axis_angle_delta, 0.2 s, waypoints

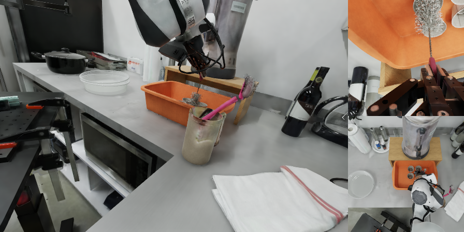R 700 6 205, 63 12 -77, -11 99 7, 9. Camera 318 -512 299, 43 80 -42, 90 -41 14

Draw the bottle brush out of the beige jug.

position: 0.3 -0.1 2.6; rotation: 0.45 0.36 -0.82 0.7; gripper: 0.0
